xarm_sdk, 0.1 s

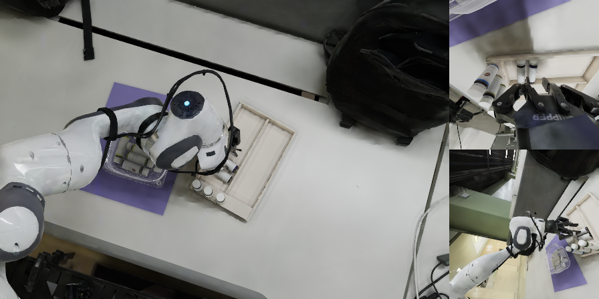R 562 -162 49, -10 -29 -95, 95 -31 -1, 39. Camera 353 -221 1334, 18 6 -98, 29 -96 -1
arm.set_servo_cartesian([562.0, -162.2, 49.2, -179.7, 17.6, 72.0])
arm.set_gripper_position(375)

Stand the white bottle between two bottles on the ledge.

arm.set_servo_cartesian([556.6, -157.9, 39.9, -180.0, 17.0, 71.7])
arm.set_gripper_position(379)
